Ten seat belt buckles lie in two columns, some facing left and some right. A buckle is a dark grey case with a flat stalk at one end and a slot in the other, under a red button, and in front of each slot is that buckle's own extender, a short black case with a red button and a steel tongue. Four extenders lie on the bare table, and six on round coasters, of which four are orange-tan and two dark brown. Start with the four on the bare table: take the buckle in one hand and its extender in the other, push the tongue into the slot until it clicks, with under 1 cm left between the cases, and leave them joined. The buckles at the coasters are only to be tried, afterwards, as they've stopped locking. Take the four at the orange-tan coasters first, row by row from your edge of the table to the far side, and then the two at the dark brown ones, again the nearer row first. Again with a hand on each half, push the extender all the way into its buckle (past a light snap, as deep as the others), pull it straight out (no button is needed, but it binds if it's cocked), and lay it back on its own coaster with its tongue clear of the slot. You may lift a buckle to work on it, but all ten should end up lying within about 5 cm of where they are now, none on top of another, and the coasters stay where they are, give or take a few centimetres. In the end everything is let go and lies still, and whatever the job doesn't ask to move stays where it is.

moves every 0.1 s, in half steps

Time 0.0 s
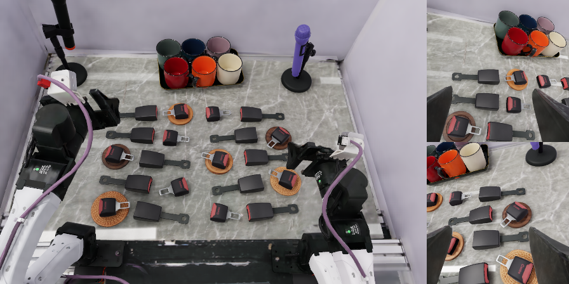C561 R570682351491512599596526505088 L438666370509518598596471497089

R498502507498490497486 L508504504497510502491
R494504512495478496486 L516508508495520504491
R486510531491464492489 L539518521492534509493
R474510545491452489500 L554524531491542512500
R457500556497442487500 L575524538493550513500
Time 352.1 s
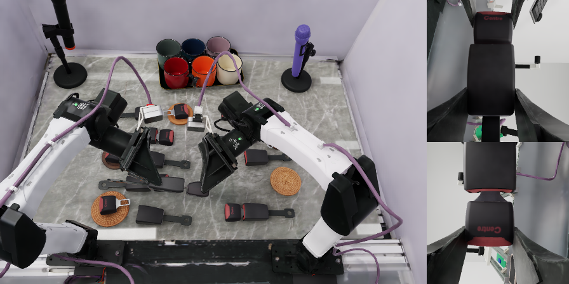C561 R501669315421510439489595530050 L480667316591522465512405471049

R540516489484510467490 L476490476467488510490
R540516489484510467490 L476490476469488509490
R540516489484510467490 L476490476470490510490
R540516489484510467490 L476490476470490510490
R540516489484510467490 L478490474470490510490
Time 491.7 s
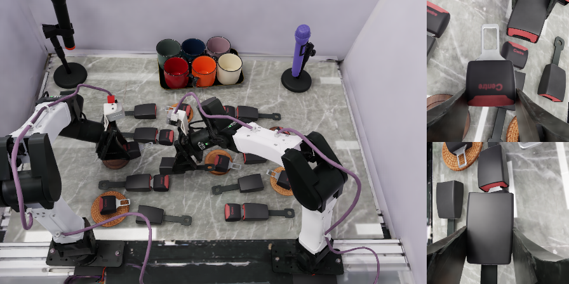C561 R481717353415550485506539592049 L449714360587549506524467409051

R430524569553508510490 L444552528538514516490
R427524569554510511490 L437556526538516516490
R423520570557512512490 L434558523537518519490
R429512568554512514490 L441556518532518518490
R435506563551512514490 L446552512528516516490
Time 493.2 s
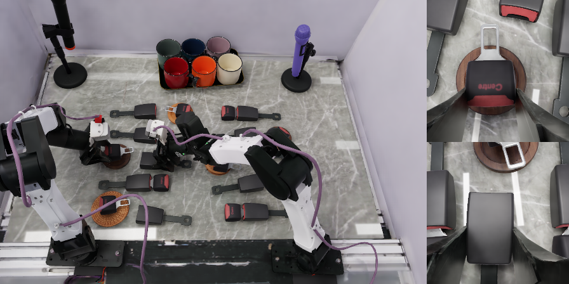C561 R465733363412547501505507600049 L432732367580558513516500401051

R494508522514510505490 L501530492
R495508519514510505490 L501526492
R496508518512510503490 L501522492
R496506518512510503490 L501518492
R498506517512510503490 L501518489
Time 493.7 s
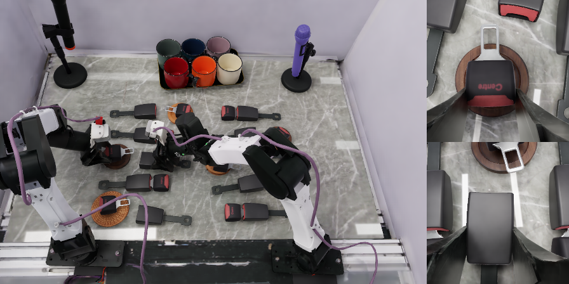C561 R464734363411546502506507600049 L432733367580558514516501401051

R498504517512510503490 L501516489
R498502517512510503490 L501516489
R497502515510508503490 L501514492
R497500512507506502490 L501508494
R500500510504504502490 L499504496
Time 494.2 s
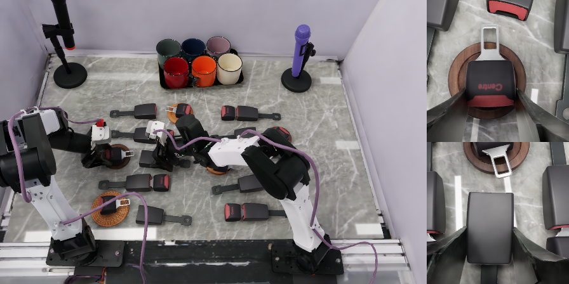C561 R464734365411545507509502600049 L433735366581558512515499401051

R499500506
R501500502500502500514 L499500498498500501524
R500500500500500500514 L499500498498500501524
R500500500500500500513 L499500498498500501523
hold
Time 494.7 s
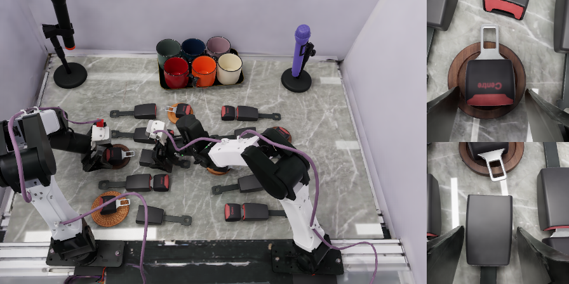C561 R463734366410544509510500600061 L433736366580558512515499401073

R502502496
R502504496
R502504496
R502504496
R502504496
R502502496
R502504496
R502504496
R503502498
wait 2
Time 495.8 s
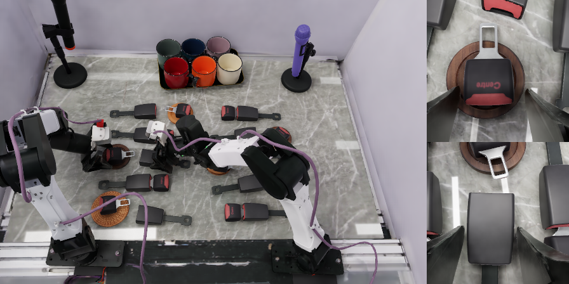C561 R464734365411545508510501600061 L433736365580559511515498401073

hold
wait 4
R500466500 L501472502
R500434500 L501446502
R500404500 L501422504
R494370505 L499402511506498501500
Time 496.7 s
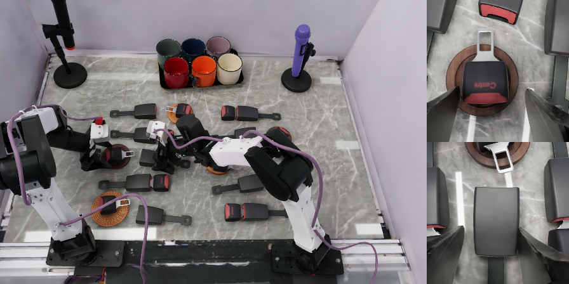C561 R465731364412548507510504599061 L433731365580558510515497401073

R503370513504494499500 L510410513
R515390516504488489500 L523428507502500499500
R548430516501484479500 L550450506499502496500
R578464516500480470500 L572462515501502494500
R591484516498482471500 L577466518502502493500
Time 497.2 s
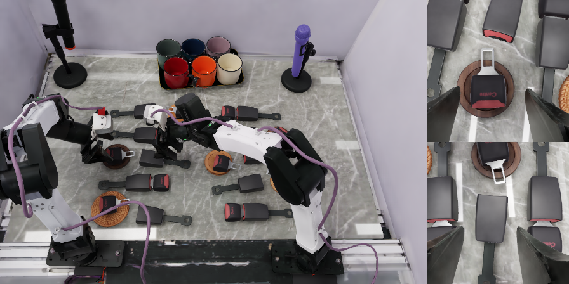C561 R470718367416555502504502600061 L438722365580559509513497401073

R596482517501482472519 L581466526505498494495
R593474512503478475519 L582470528505496491495
R594466511504476476514 L590474529505496491500
R572460508503480485500 L573478522504498489500
R576464510503480485500 L572478525506496488500
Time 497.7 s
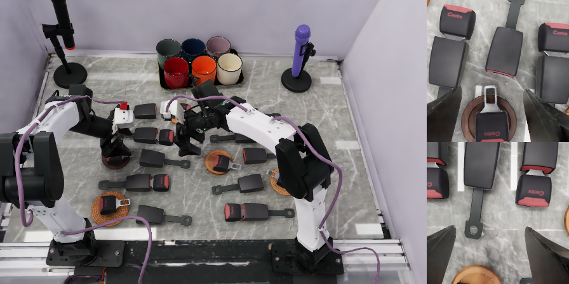C561 R486718371427569495496502600080 L451719368580560508512497401069

R579466507504480482500 L575478525506496488500
R590466511505478481500 L591476526506498488500
R573472509503482485500 L577474521507500489500
R580482509504482482500 L575474525509498488500
R585488508504482479500 L574474527508498491500
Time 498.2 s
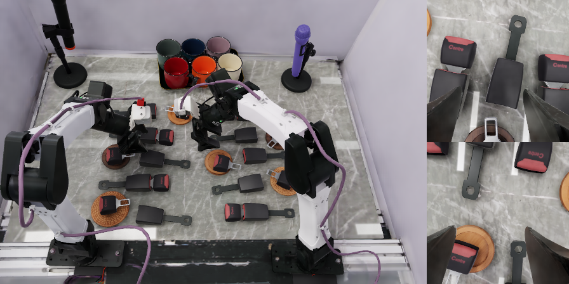C561 R500715374435576490487501599080 L463718371581558508513495401069

R595490515503480475500 L588474528510500490500
R581492516504486479500 L576478522508500491500
R585500515503486478500 L572482528509498493500
R587510508500484474500 L571484533508496494500
R598510513501482472500 L585488535509498495500
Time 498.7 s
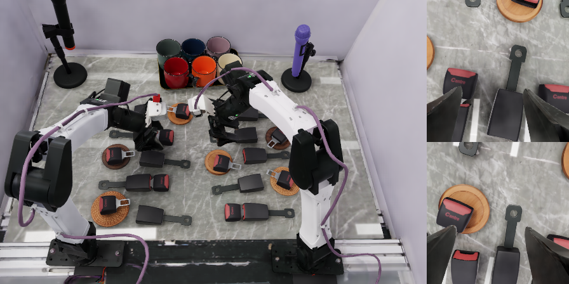C561 R514713377445583489479499598080 L475716372583555507512495401069

R581506513502486476500 L574490531509500495500
R585508512502484476500 L575484538511498494500
R589510510502482473500 L577474547512496493500
R598508515502480470500 L590472551514498492500
R584508514502486476500 L580472544514498492500
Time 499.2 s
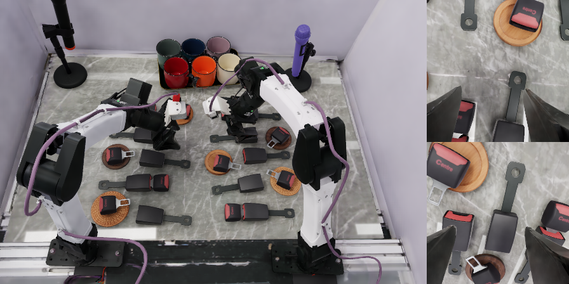C561 R529714381458590489471498596080 L488717374583555505510493401069

R587510514502486476500 L580476542514498492500
R590510511502484476500 L580476542514496492500
R599512514504482472500 L595474545515498491500
R584510511500486477500 L582474540515498491500
R587512511502484476500 L582474540514498489500
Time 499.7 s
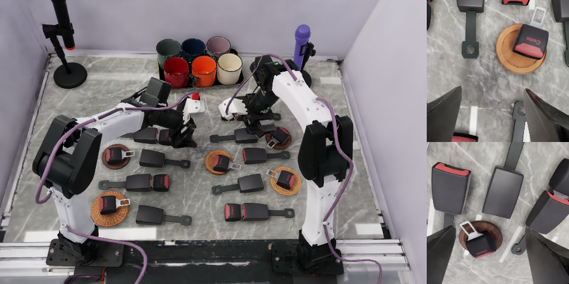C561 R543715386470595492464497593080 L500718376584555504510493401069

R589512510500482474500 L583474542514498489500
R600516511504482472500 L597472544514498489500
R585516505500486477500 L587474537514500489500
R581522503499486476500 L578480533514498489500
R572522505503484478500 L571484533514498489500
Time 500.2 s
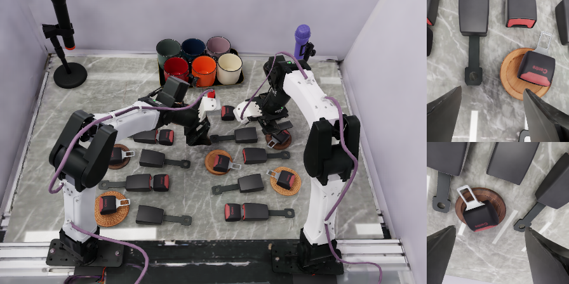C561 R557717389482598494457497590080 L511720379584554504509493401069

R568522506503484478500 L571486536514498489500
R565520505504486479500 L570484532514500489500
R556510510505488484500 L563482529514498489500
R539504505504492489500 L549474528514498489500
R531502504504492489500 L545476526516498488500
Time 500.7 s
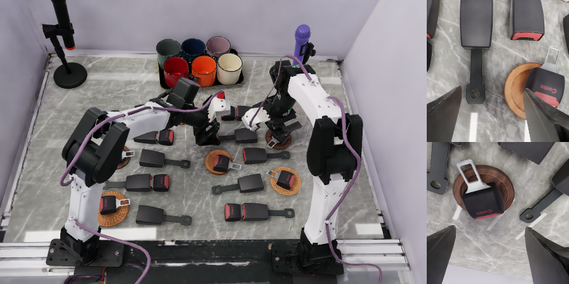C561 R565722390491600496451499587080 L517723381584554504510493401069

R527504499504494489500 L541478524516500488500
R527504499504494489500 L543484523516500488500
R527502499504494489500 L543488523514500489500
R527498502507494489500 L544488521514500489500
R527496502507494489500 L543484523514500489500
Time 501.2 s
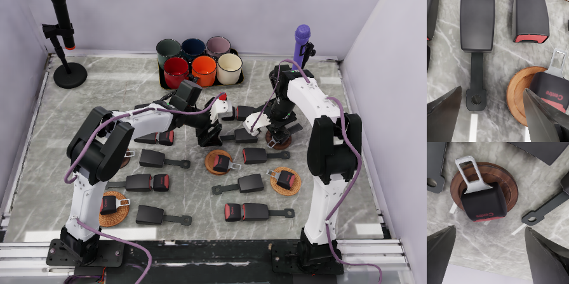C561 R567725391495600497447500585080 L519726382584553504510493401069

R526492500505496491500 L540478522516500488500
R521486501505498494500 L537472522516500488500
R518482501504498495500 L534468522516500488500
R516482498 L533468520514500489500
R516482495 L533470517514500489500
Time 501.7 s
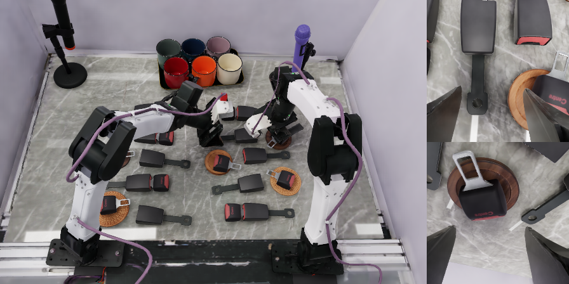C561 R568726392498600499446500584080 L520726382585553505510493401069

R515482493 L532470518514500489500
R514484495 L531472517513500490500
R509490493 L521478514509500493500
R504498492 L511488511506500495500
R501504492 L502496506
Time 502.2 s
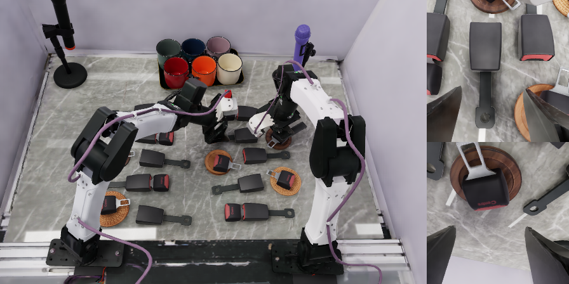C561 R570724392499600501446499584080 L524722384587548507509499400069

R499504493
R498504497 L497504500
L496504498
L496504498
L497502500
L497502500
L496504498
L497502500
L496504498
L498504497
R501518502 L498502497
R503536500 L498502497
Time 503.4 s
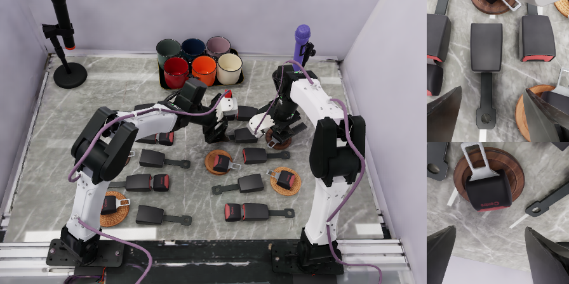C561 R570724391499600499446500584080 L524722385587548508509499400069

R503550500 L498502497
R501558504
R500558513 L499502496
R499558516 L498502497
R500552513 L499502498
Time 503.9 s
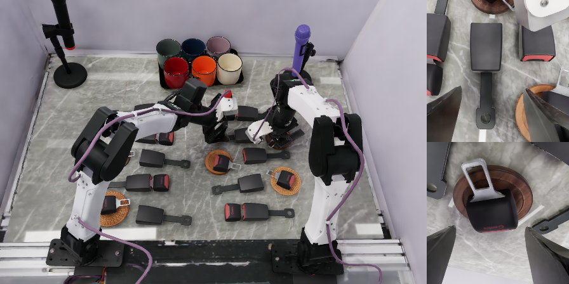C561 R570732389499600498446501584080 L524723385587548508509499400069

R500544513
R500532513
R501524512
R501520507
R501518504
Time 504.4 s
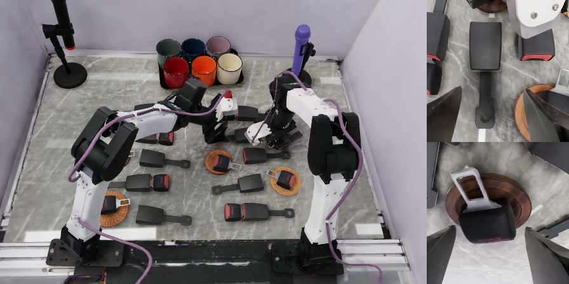C561 R570735390499600500446500584080 L524723384587549507509499400069

R501518504
R501516504
R502514503
R501510502
R501504502500500500460
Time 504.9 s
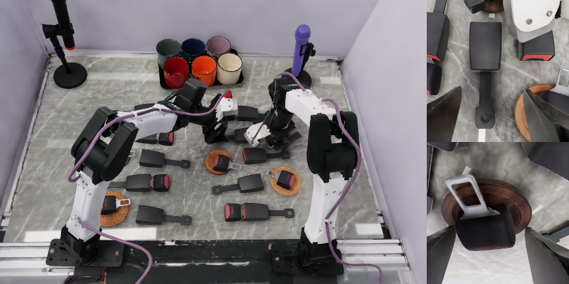C561 R570737391499600499446500584075 L524723384587549507509499400069

R501500502500500500460
R503500500500500500460
R502500499500500500460
R502498499500500500460
R502498499500500500460
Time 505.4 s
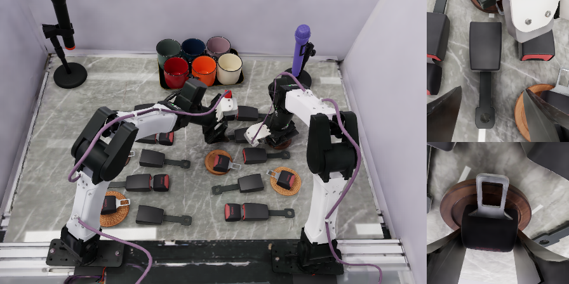C561 R570738391499600500446500584052 L524723384587549507509499400069

R500480510506500501490
R499460518511500501490
R499452518511500501490
R498444517511500501490
R499438516510510503490
R497432515510520503490
R495434514510536503490
R496440508510548503490
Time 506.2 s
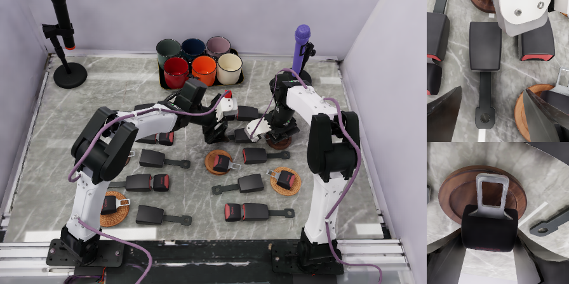C561 R571734392499600501453499588052 L524723384587549507509499400069

R497448502507556502490
R494452499507558502490
R493456501507560502490
R493462501505560504490
R494468499505562504490
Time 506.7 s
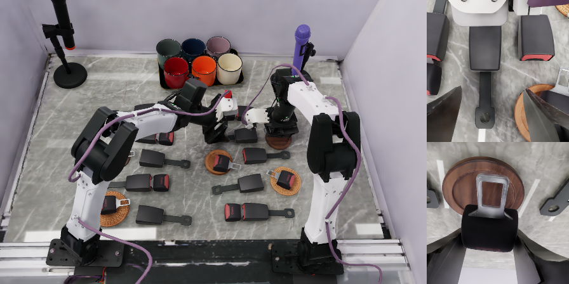C561 R571730392499600502483497598052 L524723384587548507509499400069

R494474499504562505490
R490482497502562503490
R490488497502562503490
R492492499502562503490
R493492501502562503490
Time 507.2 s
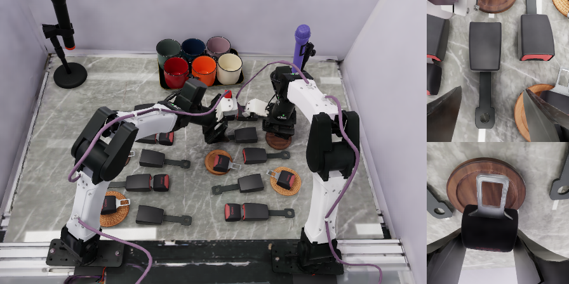C561 R571730390499600503516498599052 L524723384587548507509499400069

R494490505502558503490
R493488508502554503490
R497500502501540502490
R496510498498526501490
R496516495497516500490
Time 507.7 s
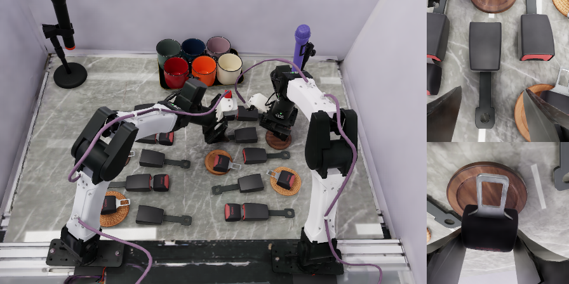C561 R571731390499600502539499592052 L524723384587548507509499400069

R496520495497510500490
R496520495497506500490
R496518495
R496516501
R495516504
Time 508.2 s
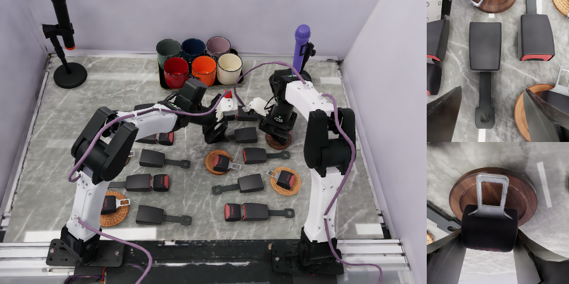C561 R571735388499600499540502592052 L524723384587548507509499400069

R495512506
R495510506
R495508506
R496504505
R495502504
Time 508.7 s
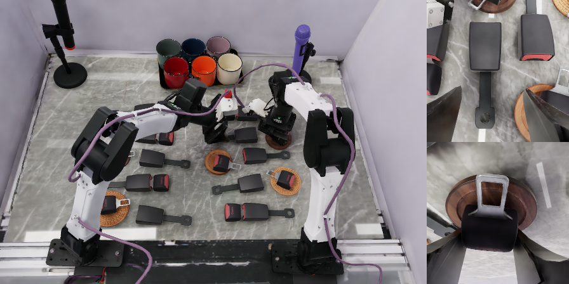C561 R571737388499600499540501592052 L524723384587548507509499400069

R495500504
R495500504
R495498504
R495498504
R497498502500502500530
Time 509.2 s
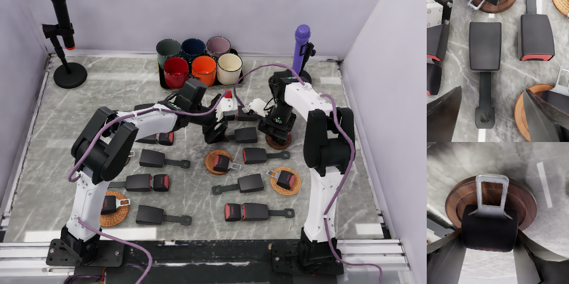C561 R571737388499600500542501591052 L524723384587548507509499400069

R497498502500502500530
R497498502500500500528
R497498502
R498498504
hold
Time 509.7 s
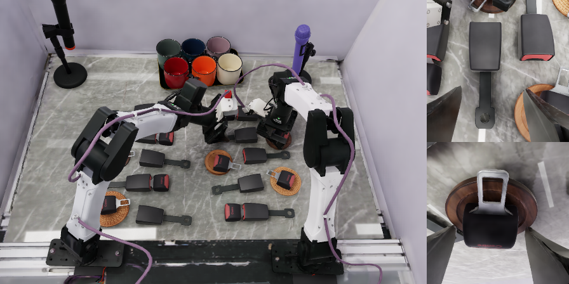C561 R571737388499600499542501591080 L524723384587549507509499400069

R500498503
R500496503
R500496500
R500496500
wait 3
R500468500
R500438500
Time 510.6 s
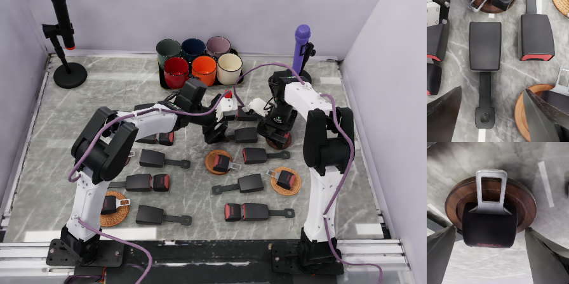C561 R571736389499600499542501591080 L524723384587549507509499400069

R500412500
R502398496
R501408489505500509500
R501420484510500520500
R501438484517502532500
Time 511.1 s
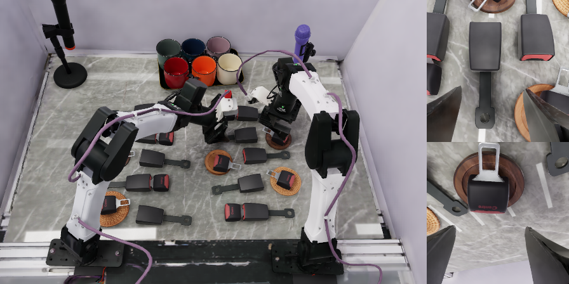C561 R571723390496600502543500590080 L524723384587549507509499400069

R501456489520502543500
R499474493523500546494 L525486506
R492484503524498547494 L551470511
R485486509523496540495 L558464516
R480484513525496539500 L564482511
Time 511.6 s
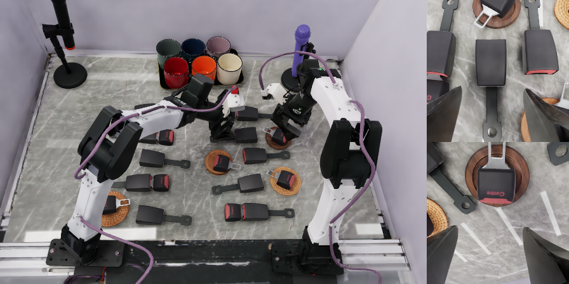C561 R573720387474596509546504589075 L531719387588547506507501400069

R481482515525496536500 L555508506495494504500
R483480511526496533500 L546530510494492505500
R487480513523496530500 L539534511492492506500
R489478511527498535500 L525516509495492504500
R487478510530498542500 L515496509498492501500
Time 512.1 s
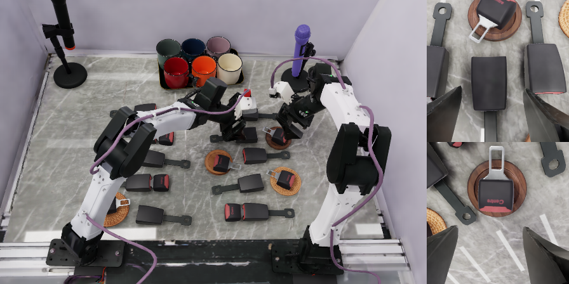C561 R573719387459589518547504588075 L538725387587548505506499400069

R489478509532498548500 L508486507500492500500
R489474511538498552500 L506484508500492500500
R485472517542496554500 L508484507500492500500
R481472515542496554500 L506484505500494500500
R482476516543496553500 L506484505
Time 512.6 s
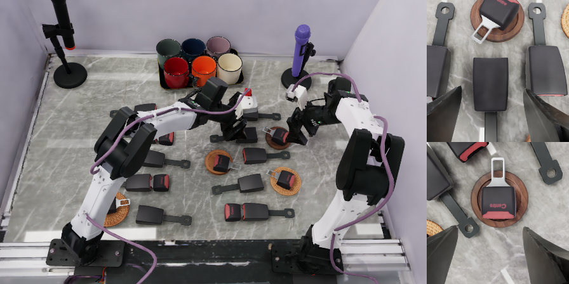C561 R574720385438572530549506587075 L539724388587549507508499400069

R481480517542496551500 L504488502
R482480516537494542500 L501492502
R483480518534494534500 L499496498
R485482517532494528500 L499496498
R486492511528496526500 L499496498
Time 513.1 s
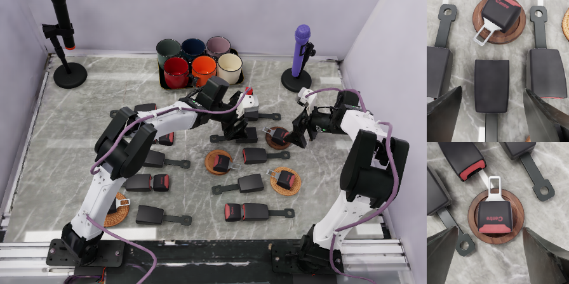C561 R573721387426554539549504587075 L539724388587549508510498400069

R488498507523496523500 L500494500
R491494507519496518500 L500494500
R491490507514496515500 L500494500
R491492502510498513500 L500494500
R490496497506498511500 L500494500
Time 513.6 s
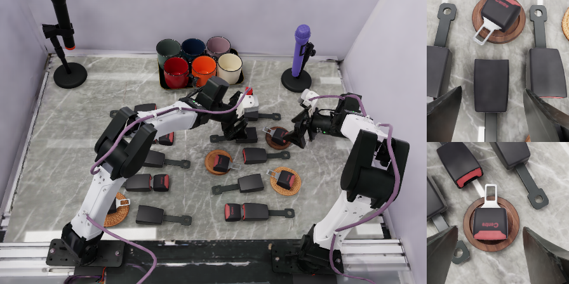C561 R573721388423548543548500588075 L539724388587549507510498400069

R492498496505498509500 L500494500
R494498495503498510500 L500494500
R494498495503498508500 L500494500
R496498498502498506500 L500494500
L500494500
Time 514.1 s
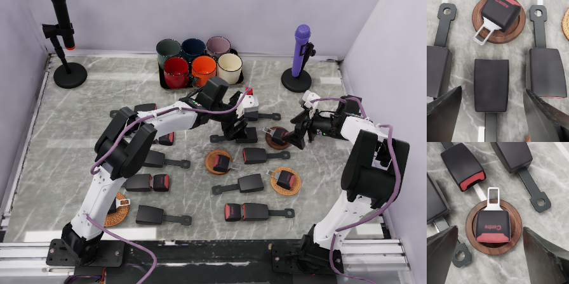C561 R572720388421544543548500588075 L539724388587549507510498400069

L500494500
L500494500
L500494500
L500496500
R503518500 L501510502
R503534500 L501524502
R503548500 L501540502
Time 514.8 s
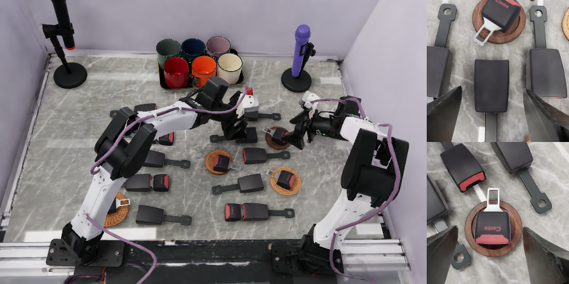C561 R572722388420543542547501588075 L539723388587549508510499400069

R502552499 L501552502
R503540500 L499560498
R504530505 L495574494
R504522505506500498500 L491584492494500505500
R502522503 L491590489493500508500
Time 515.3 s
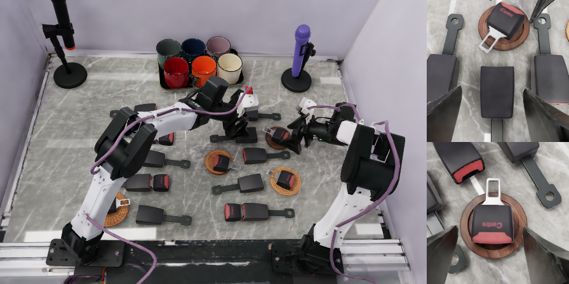C561 R572729388420543542547501588075 L540722390589545510510502400069

R503522500 L490592490492500509500
R501520502 L490594490492500509500
R501520502 L491594489492500509500
R500518500 L489592489492500509500
R500514497 L489588489492500509500
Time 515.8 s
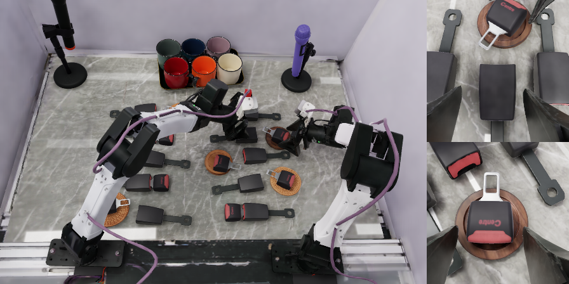C561 R572733388420543543548501588075 L541726390589545510510502400069

R500512497 L489584489492500509500
R500508497 L489578489492500509500
R500506497 L489578489492500509500
R500506497 L489576489492500509500
R500504497 L489576489492500509500
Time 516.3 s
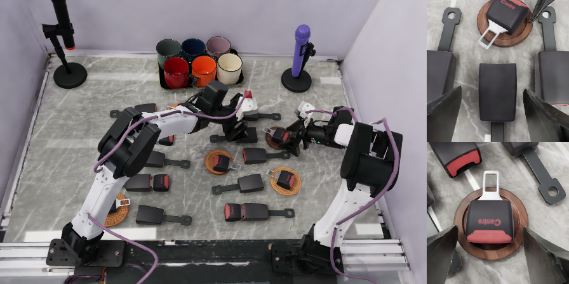C561 R572734388421543543548500588075 L541729390589545510510502400069

R500504497 L487572487492500509500
R500504497 L491546492494500505500
L497512500
L505486506
L505482506
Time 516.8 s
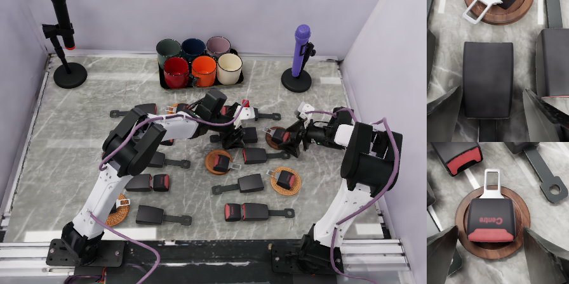C561 R572734388420543543548501588075 L539738388587549507510498400069

L504484505
L502486503
L501488502
L501488502
L501488502
L501488502
L501488502
L501484504500502497500
L502478506502504493500
L502480506502504493500
L505480504502504496500
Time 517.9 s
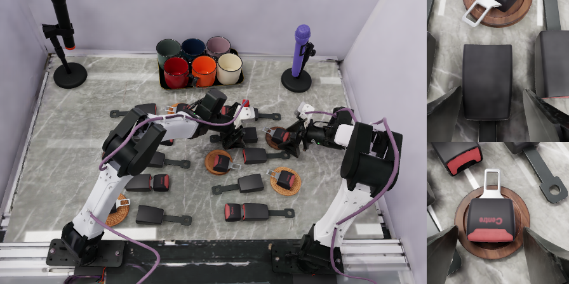C561 R572734388420543543547500588075 L539737388587548507509498400069

L505480504
L505482504
L505482504
L505482504
L505482504
L502486503
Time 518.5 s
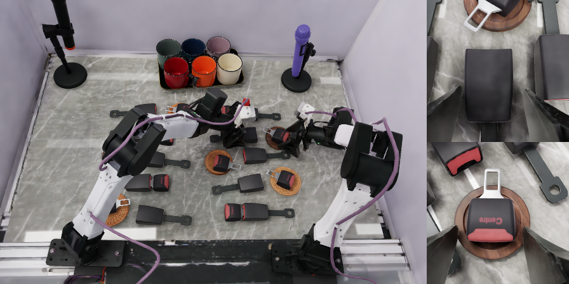C561 R572734388420543543547500588075 L540736388588547506508499400069

L501490502
L499494498
L497496500
L498496501
hold
